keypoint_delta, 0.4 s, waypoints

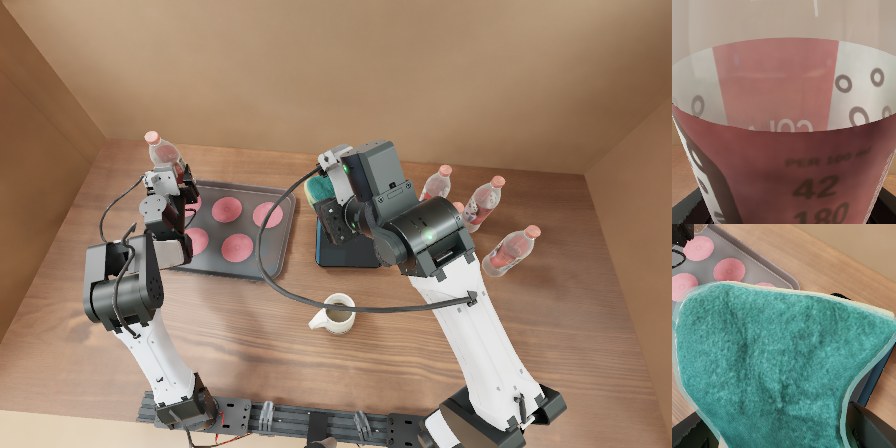R 10 505 312, -36 73 58, 85 1 53, 58. L -406 731 553, -18 0 98, 98 3 18, 62. Camera 895, 2 88 48, 100 -2 0

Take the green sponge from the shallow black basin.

R498501502525501514476501484 L489540500470518497498522492
